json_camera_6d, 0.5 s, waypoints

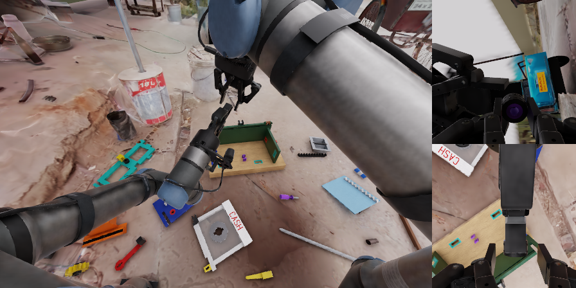R 43 -130 484, -20 60 78, -88 -46 14, 47. L 35 -111 493, 48 -79 39, -8 41 91, 28. Camera 750, -3 -66 -75
{"right": {"position": [0.043, -0.130, 0.484], "rotation": [-0.441, 0.652, -0.617, -0.876, -0.463, 0.136], "gripper": 0.047}, "left": {"position": [0.035, -0.111, 0.493], "rotation": [0.876, 0.465, -0.131, -0.080, 0.408, 0.909], "gripper": 0.028}}

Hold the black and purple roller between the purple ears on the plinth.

{"right": {"position": [0.039, -0.120, 0.496], "rotation": [-0.439, 0.652, -0.618, -0.876, -0.464, 0.132], "gripper": 0.043}, "left": {"position": [0.036, -0.112, 0.493], "rotation": [0.876, 0.465, -0.130, -0.080, 0.407, 0.910], "gripper": 0.000}}
